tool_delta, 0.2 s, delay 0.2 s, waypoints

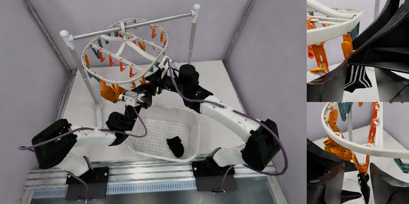R -49 543 478, -92 2 40, 40 1 92, 40. L -52 574 468, 38 -41 83, 90 -4 -43, 48. Camera 881, -2 83 56, 100 3 0

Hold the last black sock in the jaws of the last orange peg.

R501501445502500501502 L490501437501485504501
